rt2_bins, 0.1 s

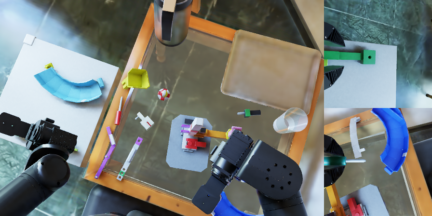R 252 -149 159, 0 -22 -98, 28 94 -21, 15. L 166 403 58, -3 52 -85, 100 -1 -4, 34. Camera 172 16 1086, 18 6 -98, 31 -95 0

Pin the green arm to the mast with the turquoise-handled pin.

0 133 131 129 136 129 112 255 128 128 128 128 128 128 165
